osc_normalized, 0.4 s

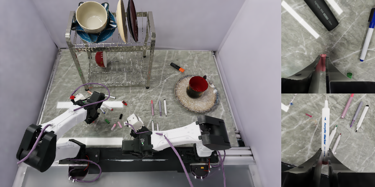R 114 -31 89, 79 5 -61, 43 -76 49, 12. L 199 274 41, 34 38 -86, 72 -69 -2, 11. Camera -172 20 956, 50 -3 -87, -1 -100 2

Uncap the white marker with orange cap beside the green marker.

[0.021, -0.256, -0.064, 0.302, 0.095, -0.308, 1.00, 0.019, -0.013, -0.043, -0.003, -0.001, 0.005, 0.45]
